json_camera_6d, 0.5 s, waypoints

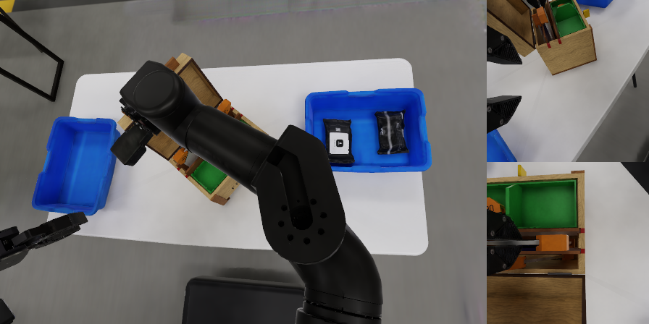R -121 -56 710, 16 23 96, -74 -62 27, 5. L -371 135 626, 51 -20 83, -67 51 54, 39. Camera 855, -17 -24 -96
{"right": {"position": [-0.121, -0.056, 0.710], "rotation": [-0.655, 0.752, -0.077, -0.740, -0.616, 0.269], "gripper": 0.005}, "left": {"position": [-0.371, 0.135, 0.626], "rotation": [0.534, 0.836, -0.127, -0.672, 0.510, 0.537], "gripper": 0.039}}

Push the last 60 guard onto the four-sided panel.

{"right": {"position": [-0.116, -0.044, 0.745], "rotation": [-0.654, 0.752, -0.080, -0.740, -0.614, 0.274], "gripper": 0.000}, "left": {"position": [-0.371, 0.135, 0.626], "rotation": [0.533, 0.836, -0.126, -0.672, 0.510, 0.537], "gripper": 0.039}}
